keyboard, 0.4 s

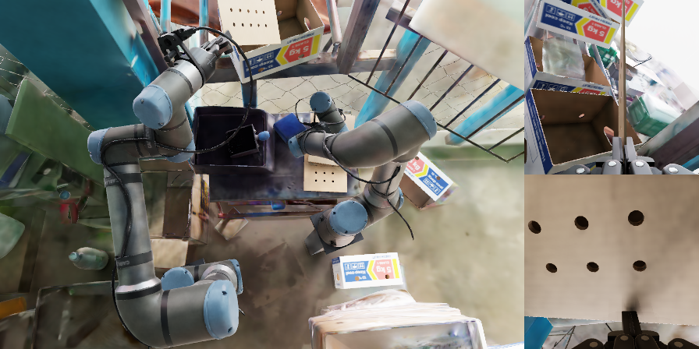R 291 1404 726, 27 91 32, -94 18 28, 0. L -89 739 589, 42 33 85, 79 -59 -17, 4. Camera 2031, 0 95 30, 100 0 0

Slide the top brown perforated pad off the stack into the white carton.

L> d31 f28 w95 k7 e5 l7 x4
